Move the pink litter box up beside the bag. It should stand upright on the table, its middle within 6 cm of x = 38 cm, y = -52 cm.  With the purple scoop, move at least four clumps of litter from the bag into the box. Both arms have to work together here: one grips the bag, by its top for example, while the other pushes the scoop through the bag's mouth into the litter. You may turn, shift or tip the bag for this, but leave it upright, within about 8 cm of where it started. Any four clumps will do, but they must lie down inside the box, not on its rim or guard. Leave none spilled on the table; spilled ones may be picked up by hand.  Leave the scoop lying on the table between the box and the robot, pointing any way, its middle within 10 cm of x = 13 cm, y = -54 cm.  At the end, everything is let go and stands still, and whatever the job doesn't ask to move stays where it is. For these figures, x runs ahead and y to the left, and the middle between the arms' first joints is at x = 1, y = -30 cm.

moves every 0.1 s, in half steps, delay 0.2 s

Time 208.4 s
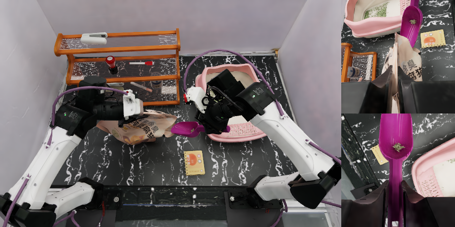C559 R528676340454587515535502593020 L481662345590540520507532406006

R493498504499506493490 L496518490488500505495
R496500501499506493490 L496518490488500505495
R494498500499506493490 L496518490488500505495
R492498500499506493490 L496518490488500505495
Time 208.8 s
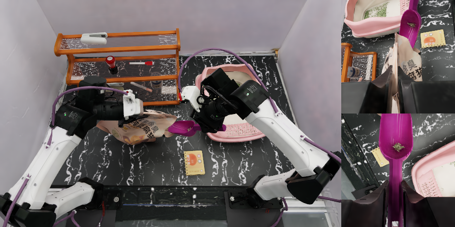C559 R525675341455588515536502593020 L481662345590540520507532406006

R490498501499508493490 L496518490488500505495
R493500501499508493490 L496518490488500505495
R494502503499508493490 L496518490488500505495
R494504503499508493490 L496518490488500505495
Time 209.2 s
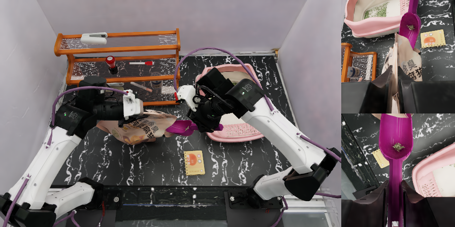C559 R523675341456589516536502593020 L481662345590540520507532406006

R493504504499508493490 L496518490488500505495
R491504502499510493490 L496518490488500505495
R490504504499510493490 L496518490488500505495
R491504502499510493490 L498518489488500505495
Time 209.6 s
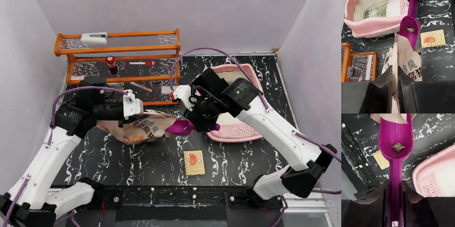C559 R521675341458589516538501593020 L481662345590540520507532406006

R490504504500510494490 L496518490488500505495
R491504505500510494490 L496518490488500505495
R491502505500510494490 L496518490488500505495
R488502508502510493490 L496518490488500505495
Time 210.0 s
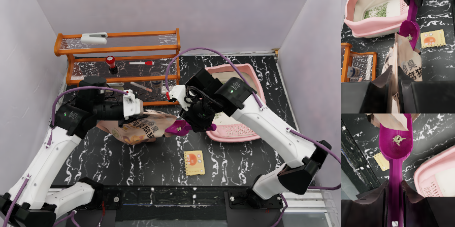C559 R518676341460590516540502592020 L481662345590540520507532406006

R487502506502510493490 L496518490488500505495
R490502504500510494490 L496518490488500505495
R491502505500510494490 L496518490488500505495
R491502505502510496490 L496518490488500505495
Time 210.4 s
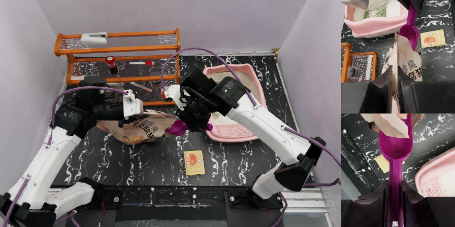C559 R515677342461591516541502591020 L481662345590540520507532406006

R488502505502510496490 L496518490488500505495
R493502504502508496490 L496518490488500505495
R491502508499510499490 L496518490488500505495
R492504510499514501490 L496518490488500505495
